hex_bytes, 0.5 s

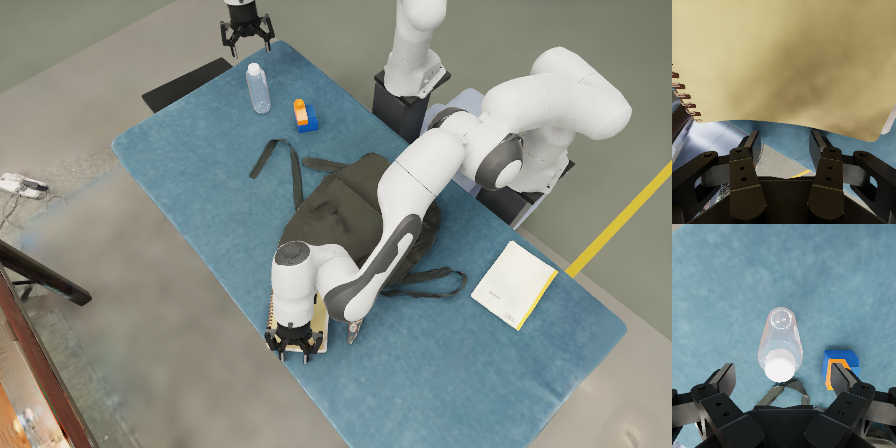R -246 883 1021, 4 98 -18, 97 1 25, 85. L -101 1072 197, -5 90 -44, 100 1 -8, 44. Camera 1093, 0 89 46, 100 0 0

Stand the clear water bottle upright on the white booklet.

7FB7FF9867F07F88040008777E07C48008008007A3
